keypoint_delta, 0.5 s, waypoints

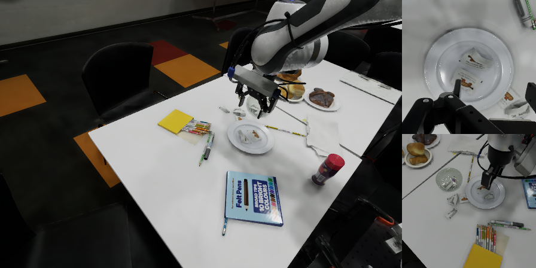R 215 462 585, -4 100 1, -73 -3 69, 79. Camera 603, 6 71 70, 100 -9 0

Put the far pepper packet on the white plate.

R502504498507496501515504496
